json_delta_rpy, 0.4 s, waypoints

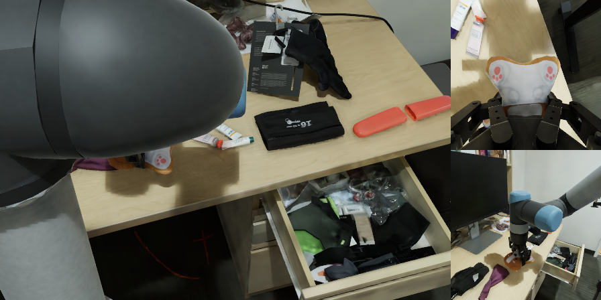R 449 -11 86, -1 0 -100, -91 41 1, 56. Camera -194 32 851, 60 -19 -78, -30 -95 0

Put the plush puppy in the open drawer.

{"arm": {"position": {"x": -124.7, "y": -47.1, "z": 87.0}, "rotation": {"roll": -0.1, "pitch": -0.4, "yaw": -28.5}, "grip": 0.19}}
